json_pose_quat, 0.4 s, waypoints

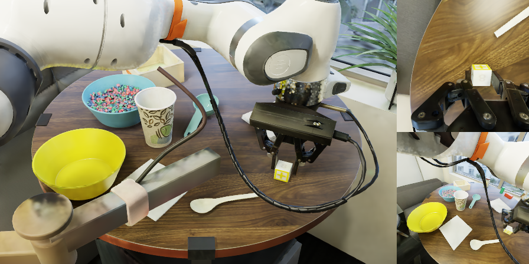R 703 -245 31, -1 0 -100, -35 94 0, 40. Camera 145 -543 583, 57 55 -61, 70 -72 0
{"arm": {"position": [0.703, -0.245, 0.031], "rotation": [0.007, 0.180, -0.984, -0.001], "gripper": 0.040}}

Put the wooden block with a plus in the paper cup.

{"arm": {"position": [0.701, -0.244, 0.031], "rotation": [0.001, 0.183, -0.983, 0.000]}}
